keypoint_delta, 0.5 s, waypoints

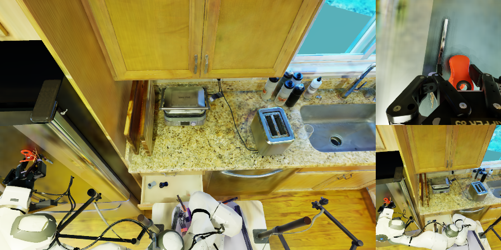R -575 793 317, -18 29 94, -96 15 -23, 47. Camera 1414, 0 86 51, 100 0 0

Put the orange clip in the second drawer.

R500502503444501490534487510
